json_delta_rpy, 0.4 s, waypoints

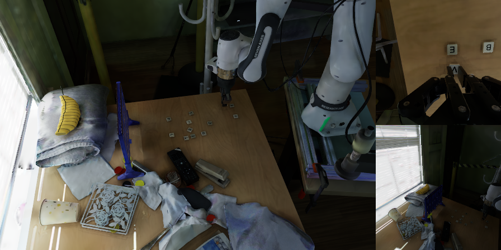R 378 -101 29, -3 0 -100, -17 99 0, 17. Camera 483 876 1020, 4 -65 -76, -100 -6 0

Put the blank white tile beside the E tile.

{"arm": {"position": {"x": -0.2, "y": 0.0, "z": -9.4}, "rotation": {"roll": -0.3, "pitch": -1.6, "yaw": 2.7}, "grip": 0.01}}
